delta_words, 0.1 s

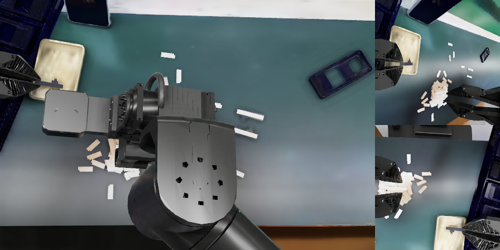R -57 794 117, -28 96 2, 4 0 100, 17. L -196 801 214, 76 65 -3, -4 0 -100, 5. Camera 850, 5 98 18, 100 -5 0

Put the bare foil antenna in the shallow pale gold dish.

R right 12 down 4 near 1 tipnear 1 cw 2 tipright 1 open 1 L right 0 tipaway 0 close 5
